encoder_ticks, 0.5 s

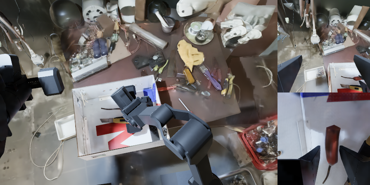R joints 34 120 52 5 10 117, 357 -16 31, 47 11 -87, -88 -5 -48, 32. L joints 1 70 74 -43 1 -1, 355 222 391, 78 -1 -63, 1 -100 3, 86. Camera 67 -21 866, 39 -5 -92, -14 -99 0
2435,3412,2641,2109,2161,3381,32,2058,2845,2891,1556,2060,2037,86

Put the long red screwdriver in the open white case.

2444,3357,2713,1926,2186,3419,32,2058,2845,2891,1556,2060,2037,86
